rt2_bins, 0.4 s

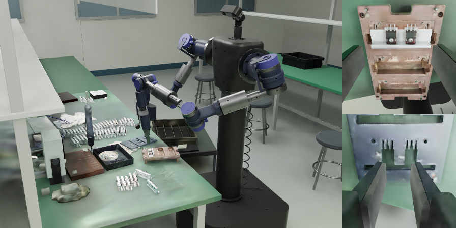R 398 -249 72, 1 0 -100, 38 -92 0, 20. L 462 1 127, -13 3 -99, -17 -98 0, 58. Camera 936 1678 903, -32 -88 -34, -94 34 0

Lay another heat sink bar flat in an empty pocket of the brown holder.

0 128 128 128 128 128 128 200 128 166 154 126 77 140 91
